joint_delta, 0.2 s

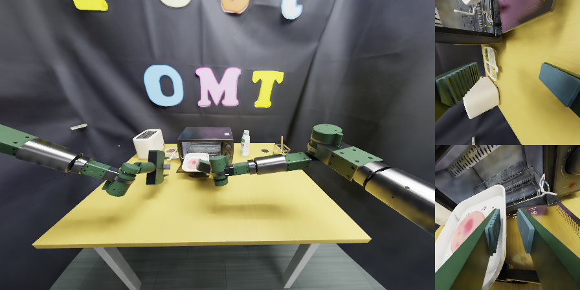R joints 3 97 -11 -82 24 73 120, 716 50 82, 91 22 -36, 6 -92 -40, 24. L joints -36 57 50 -126 -33 58 -28, 690 289 79, 82 -1 -57, -57 0 -82, 85. Torso joints 485. Base. Camera 129 1 491, 90 0 -44, 0 -100 0

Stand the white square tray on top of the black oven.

R500500500500499498500476 L500500500500500500500499 B500500500
